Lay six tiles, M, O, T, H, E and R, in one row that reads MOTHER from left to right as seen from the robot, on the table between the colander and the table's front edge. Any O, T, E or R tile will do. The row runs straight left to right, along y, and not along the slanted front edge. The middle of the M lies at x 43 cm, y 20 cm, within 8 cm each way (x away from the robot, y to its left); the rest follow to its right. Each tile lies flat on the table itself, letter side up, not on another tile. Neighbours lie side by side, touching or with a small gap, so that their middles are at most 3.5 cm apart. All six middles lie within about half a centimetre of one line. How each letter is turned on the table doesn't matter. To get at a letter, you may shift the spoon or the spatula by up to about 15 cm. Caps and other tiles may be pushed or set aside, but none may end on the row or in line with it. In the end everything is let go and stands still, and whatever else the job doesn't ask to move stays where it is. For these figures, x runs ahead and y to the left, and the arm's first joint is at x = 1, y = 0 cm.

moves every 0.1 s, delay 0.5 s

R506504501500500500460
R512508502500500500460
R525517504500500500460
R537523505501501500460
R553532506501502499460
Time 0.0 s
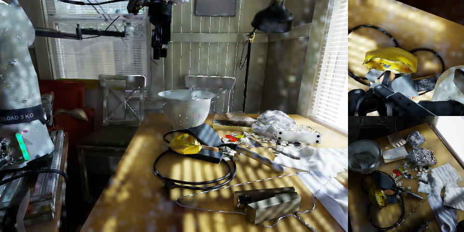C515 R488505429498600491469508595088e388403383

R564539506501502499469
R571544507501502499478
R574546508502503500487
R576547509502503500500
R577546509502503499500
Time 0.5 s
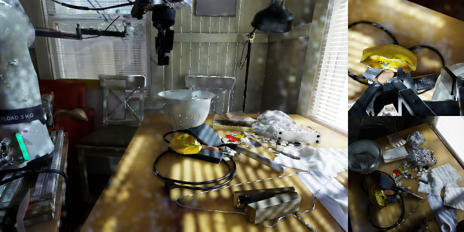C515 R494510431498600492469507595048e395403386

R577546510502502499500
R576545510502502499500
R576545511503502499500
R576545511503502499500
R572542510503502499500
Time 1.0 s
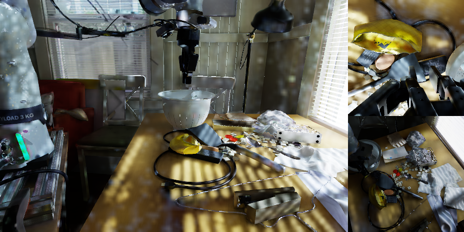C515 R517526434499600496474504597026e419407394

R567540511503501499500
R556532510
R547525509
R537517508
R529512506
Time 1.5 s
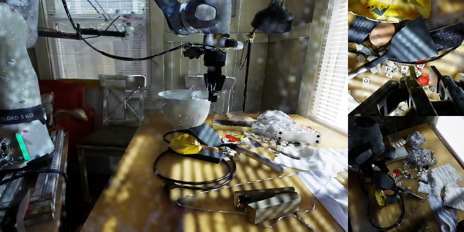C515 R540543436499600498478502597026e442419400

R522507504
R516505503
R511502501
R507501500
R504500499
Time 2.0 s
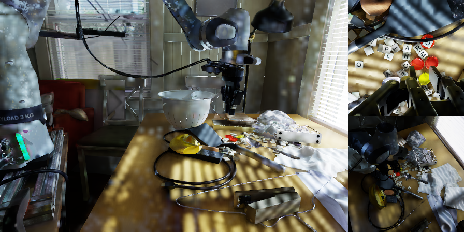C515 R555553439501600499478501598026e455431403

R503499499
R502499499
R502499499
R502500499
hold
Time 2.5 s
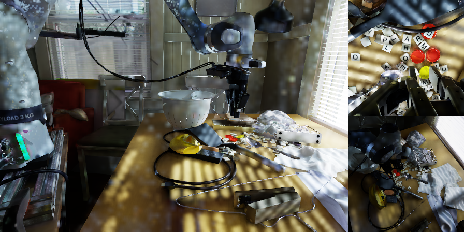C515 R559555440501600499478501598026e458434404

R501502500
R500502501
R499502501
hold
hold
